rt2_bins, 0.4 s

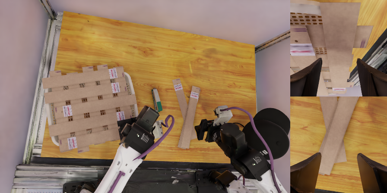R 259 -206 129, 56 5 -83, 9 -100 0, 62. L 246 156 135, 0 -4 -100, -98 -18 0, 56. Camera 302 198 827, 13 -19 -97, -2 -98 19

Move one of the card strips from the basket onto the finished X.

0 128 128 128 128 128 128 67 129 127 120 128 128 128 85
